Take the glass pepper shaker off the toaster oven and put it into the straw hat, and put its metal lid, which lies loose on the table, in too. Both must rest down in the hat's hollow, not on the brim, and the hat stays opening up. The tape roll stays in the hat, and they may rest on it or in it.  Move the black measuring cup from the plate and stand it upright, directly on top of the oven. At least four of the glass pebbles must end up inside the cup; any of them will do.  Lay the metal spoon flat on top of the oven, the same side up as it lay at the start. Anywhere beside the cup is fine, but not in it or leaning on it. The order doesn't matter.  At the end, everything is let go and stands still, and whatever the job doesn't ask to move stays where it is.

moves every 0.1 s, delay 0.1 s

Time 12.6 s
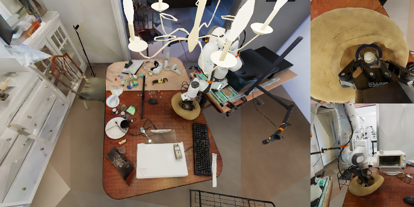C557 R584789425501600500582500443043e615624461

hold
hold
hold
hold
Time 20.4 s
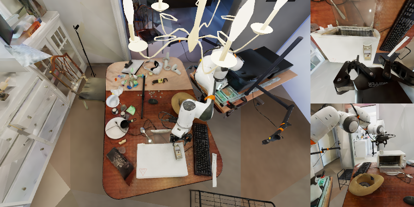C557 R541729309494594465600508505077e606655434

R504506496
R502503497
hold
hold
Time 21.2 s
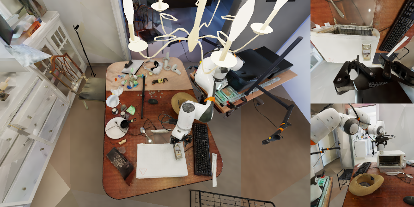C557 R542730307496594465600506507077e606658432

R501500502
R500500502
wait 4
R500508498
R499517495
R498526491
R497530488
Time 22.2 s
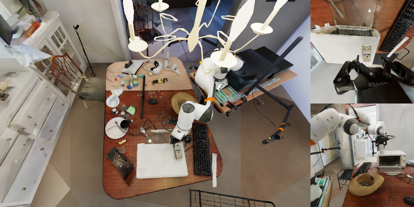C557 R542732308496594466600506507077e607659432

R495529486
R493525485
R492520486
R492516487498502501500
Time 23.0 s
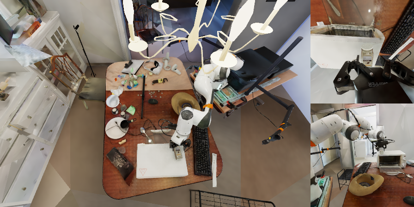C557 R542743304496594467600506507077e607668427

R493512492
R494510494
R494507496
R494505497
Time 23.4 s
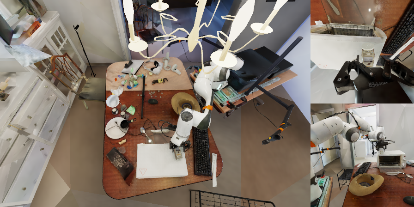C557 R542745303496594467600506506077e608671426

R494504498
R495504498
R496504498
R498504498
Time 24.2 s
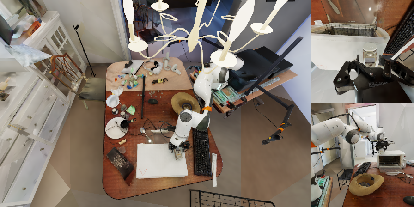C557 R541747302496594466600507506077e608674425

hold
hold
hold
hold
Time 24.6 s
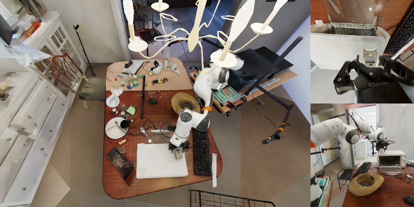C557 R541746302495594466600507506077e608674425

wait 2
R500501501500500500460
R500501501500500500460
R500501501500500500460
R501501501500500500460
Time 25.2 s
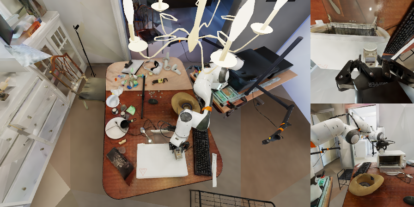C557 R541746302495594466600507506058e608674425

R501501501500500500460
R501501501500500500460
R501501501500500500460
R501501501500500500460
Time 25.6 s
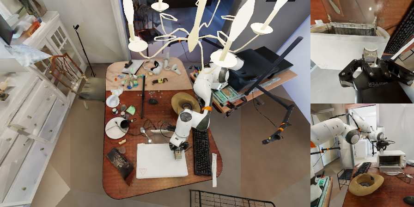C557 R541746302496594466600507506041e608674425

R501501501500500500460
hold
hold
hold
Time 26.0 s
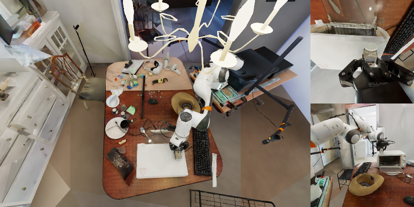C557 R541746302496594466600507506041e608673425

hold
R502491504500499500490
R505481508500497499490
R510472522500495499490
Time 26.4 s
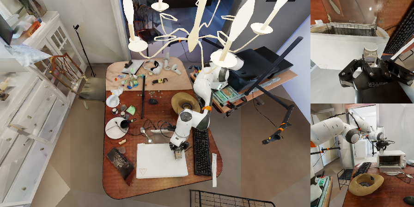C557 R541746302496594466600507506041e607671426

R514464533500493499490
R517469543500492500490
R519479551500491500490
R521490554500491500490
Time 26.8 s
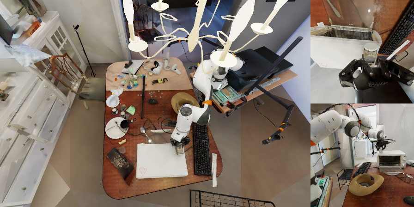C557 R544740312499594466599506512041e604658435

R518494540500493500490
R518496538499493500490
R517495535498493500490
R518495537498492500490
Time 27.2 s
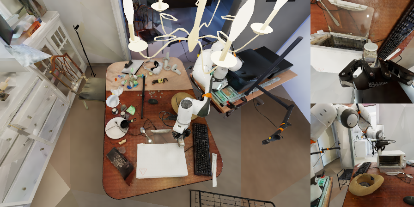C557 R549743324501595468598505518041e603647445

R512491529497494500490
R511490530497494500490
R511490531497494500490
R512491534497493500490
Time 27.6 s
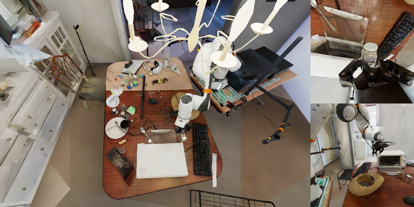C557 R554747336505595469597503524041e603640452

R508488524496494501490
R507488525496494501490
R508488526496494501490
R509489530496493501490
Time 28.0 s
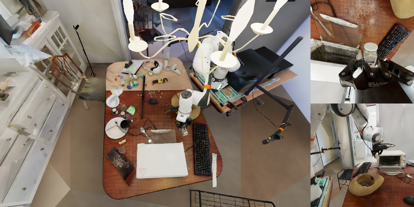C557 R558749348508595470596501529041e604635460

R505487521496495502490
R504487523496495502490
R504487524496494502490
R506488528496493502490
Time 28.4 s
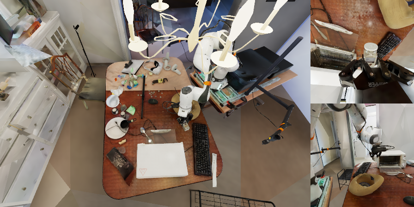C557 R563752359510595471594500534041e605630466

R501486519496495502490
R501487520496495502490
R501487521495494502490
R502488524495493502490
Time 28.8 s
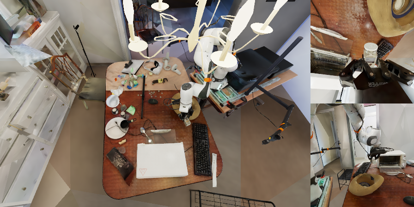C557 R567755371513595472592499539041e607627473

R498486516495494503490
R497487518495495503490
R498487519495494503490
R499488523495493503490
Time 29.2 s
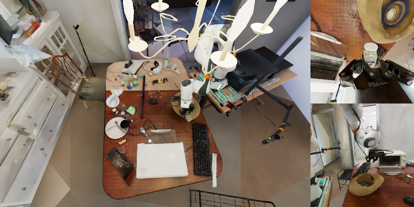C557 R572757382517595473590497544041e609624479

R494486515496495504490
R493487516496495504490
R494487517496494504490
R495488521495493504490
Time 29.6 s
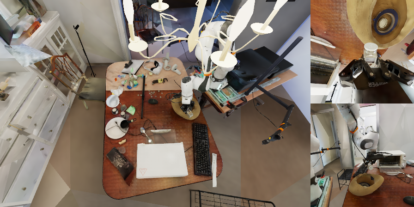C557 R577760393519595474587496549041e611622485

R491487514495495504490
R490488516495495505490
R490489517495494505490
R492490521495493505490
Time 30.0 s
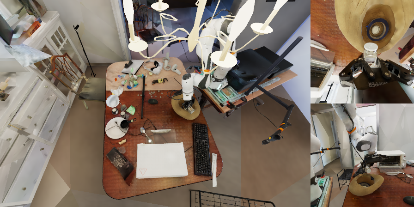C557 R581762404522594475584495554041e614620490

R488489513496495505490
R487490514496495505490
R486492516495494505490
R487493520495493505490
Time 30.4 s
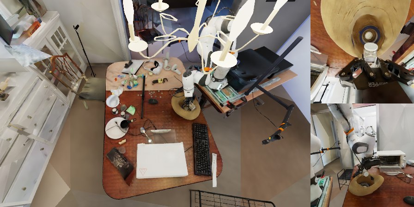C557 R586764415524594476581494558041e617618495

R483491512495494505490
R481501508495495506490
R479510504496496506490
R477513501496496506490
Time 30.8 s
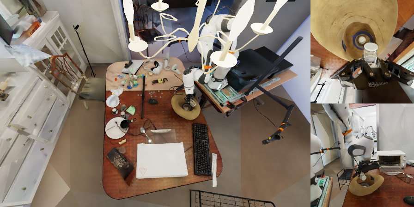C557 R590768425526594476578494562041e619618498

R475519494496497506490
R472521486495497505490
R471522480495497505490
R471520478495498504490
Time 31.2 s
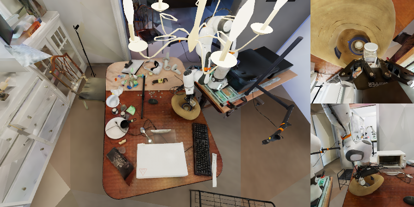C557 R592775430525594478577494563041e615620497

R469517477495499504490
R467510478495500504490
R467508479496500504490
R468507480496500504490
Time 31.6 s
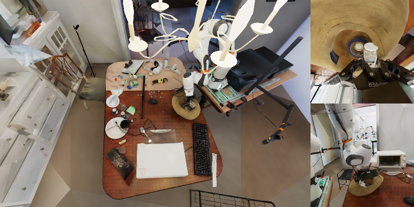C557 R592781429525594477576495564041e610624496

R468508480497500504490
R469508480497500504490
R470508481497500504490
R470508481497500504490
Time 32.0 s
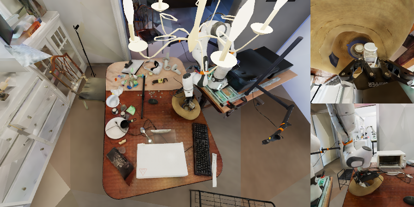C557 R592784429525594476576496564041e607626496

R470506481497500503490
R470504481497500503490
R470502481497500503490
R470501482497500504490
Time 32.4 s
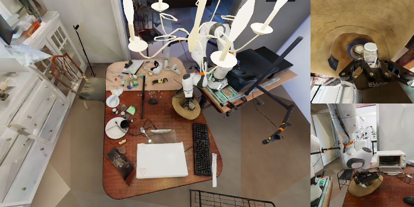C557 R592786429525594476577496564041e605628495

R470500481497500504490
R470500481497500504490
R472500482497500503490
R475500487498501503490
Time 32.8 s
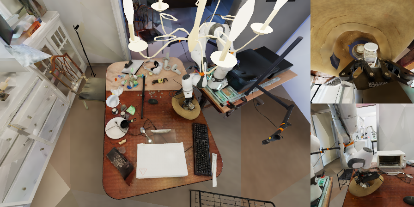C557 R589786426524594475576498565041e604629495

R480499494
R487498499
R494497502
R499497503
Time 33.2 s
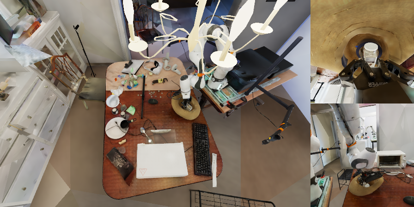C557 R584786424523594473577500564041e602631494

R502498503
R502498503
R502498503
R502498503
R502498503
R502498503
R501498503
R501498502
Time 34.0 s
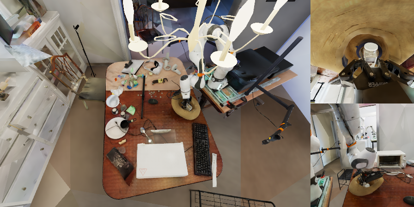C557 R584786424522594474577500564041e602631494

R500498501
hold
hold
hold
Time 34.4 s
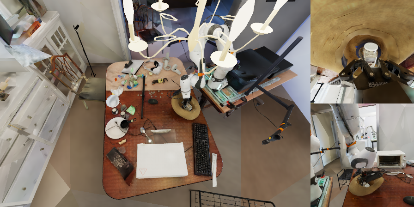C557 R584786425522594474577500564041e603630494

hold
hold
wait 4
R500501500500500500519
R501501500500500500519
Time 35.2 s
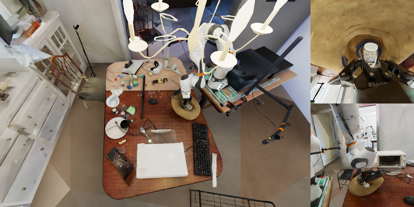C557 R584786425522594474577500564041e603630494

R501501500500500500519
R500501500500500500512
hold
hold
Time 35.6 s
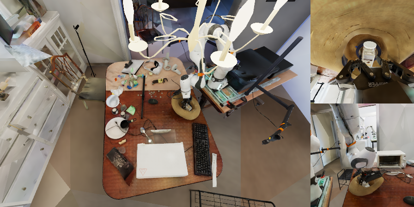C557 R584786425522594474577500564060e603630495

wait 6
R498490502
R495480505
R494460506498500503500
R495443510497500506500
R491439510497500508500
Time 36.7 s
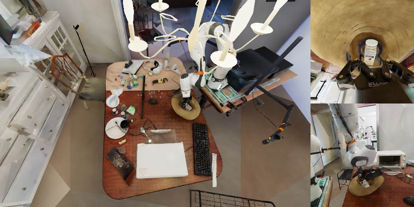C557 R582777422519593469578505563060e608626499

R488443512499499510500
R478460508500499510500
R470473502499499510500
R464481495498499509500
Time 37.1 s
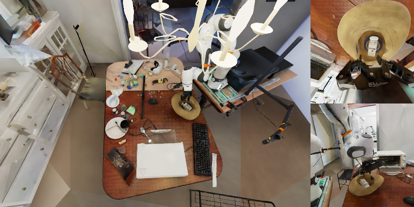C557 R577764423510594466578514561060e619619504

R457482489496499509495
R451482485495500510495
R448482483494500510500
R460488486496499507500
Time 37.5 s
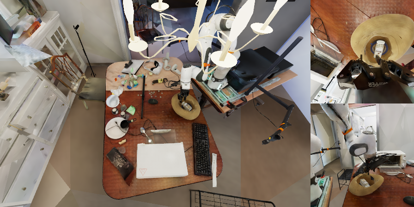C557 R566759421501593464577523560054e620618503

R460490485495499507500
R457491484494499508500
R451490482494499509500
R461493485495498507500
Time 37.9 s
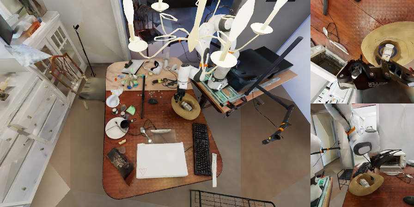C557 R555756418493592461575531558054e618619502

R459495485495498507495
R456497485494498508495
R449498484494499509500
R460500487495499506500
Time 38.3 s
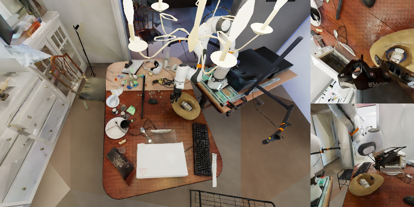C557 R544754415485589457573539556049e614622501

R458502486495499506500
R455504486495499508500
R449505485494499509500
R460506487495498507500
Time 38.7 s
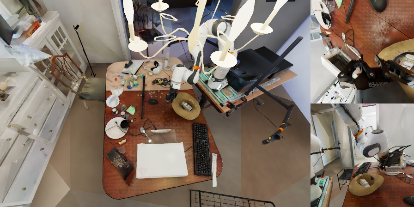C557 R531753412477585453570548553049e608627500

R458509487495498507495
R455510488495499508495
R448512487495499509500
R459512489496499507500
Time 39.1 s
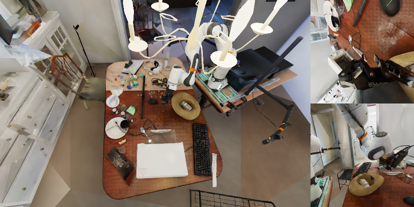C557 R522754409472582450567554551044e602632499

R458513488496499507500
R455514488496499508500
R448514488495500509500
R458513490496499507500
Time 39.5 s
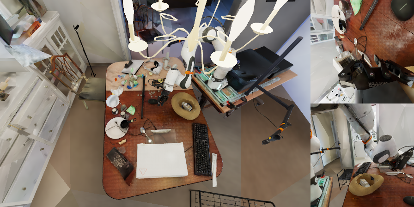C557 R511755407466577447563561548044e596639498

R457515489496499508500
R454516489496500509500
R448517489496500510500
R458516490497500507500
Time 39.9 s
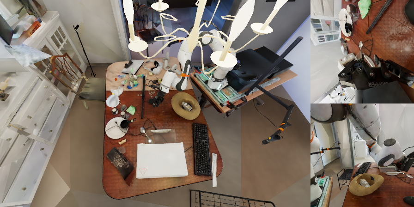C557 R499757404459572444558568545044e591648498

R456517490497500508493
R453517490496500509493
R448518490496500510495
R458517492497500508500
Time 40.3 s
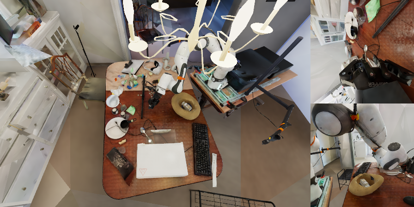C557 R488759401454567441553574542037e586657496

R456518491497501508500
R453517489496501509500
R448517487495501510500
R458516490496501508500
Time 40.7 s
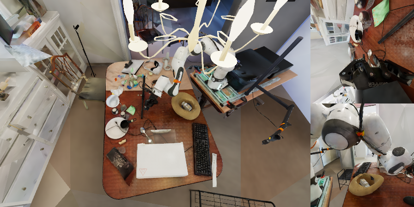C557 R477761399449561439548579539037e583669495

R461522490497501505500
R465524489498501504500
R467524487
R470523487
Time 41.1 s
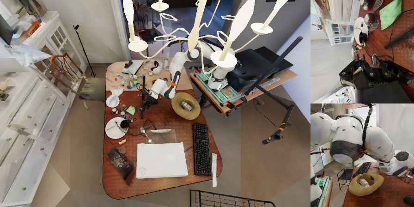C557 R468764395445555437543583535037e581681492

R474522490501500502500
R480519495
R484519497
R487519498
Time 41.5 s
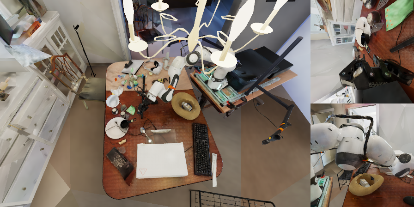C557 R462767391443553437541585534037e580690487

R488519497
R489519497
R490519496
R491519497
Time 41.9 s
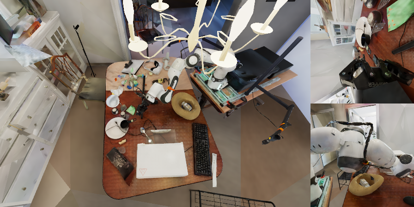C557 R460768389443553437541585534037e581693484

R492518498
R494516501
R495515503
R497514504
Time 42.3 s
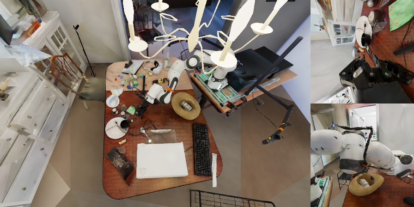C557 R458769388442552437541585533037e581696482

R497514504
R498514503
R498512503
R499508501
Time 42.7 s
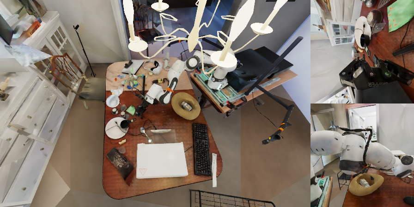C557 R458771389443554438541584535037e581697482

R500504500
hold
hold
R500498500
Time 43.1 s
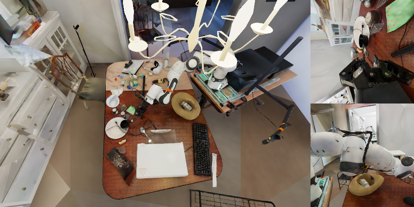C557 R458773389443554438541584535037e581699481

hold
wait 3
R497503495499502499500
R493506491498503499500
R491509488498505499500
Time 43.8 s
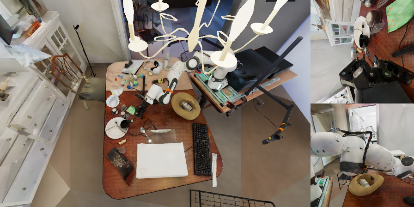C557 R457773388443554438541584535037e582700480

R490510487497505499500
R490510488497505499500
R489509491497505499500
R489508495498505499500
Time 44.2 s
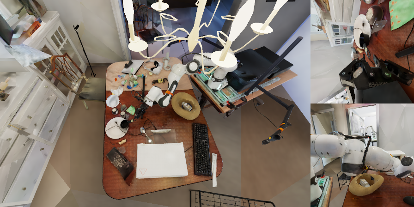C557 R456775384442554438542584534037e583703475

R489508496498504499500
R490507496498503499500
R491506496498503500500
R493505498498503500500
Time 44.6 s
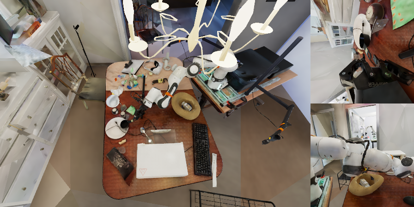C557 R454776382441553439543584533037e585707470

R495505500e505504486
R497504501e503501490
R497502501
R497500501
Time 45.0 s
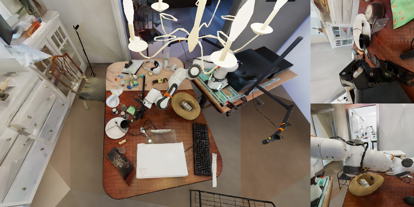C557 R453777382441553439544585531037e586709466

R498500502
R499501501
hold
hold
